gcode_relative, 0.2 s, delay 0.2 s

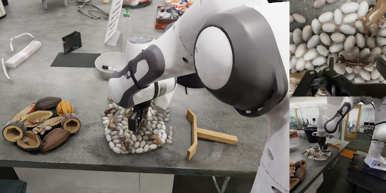R 506 206 43, 1 0 -100, -93 36 -1, 76. Camera -124 199 717, 76 -1 -65, 0 -100 1

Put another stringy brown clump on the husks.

G91 G1 X0.0 Y0.0 Z0.0 A0.0 B0.0 C0.0 S75.8
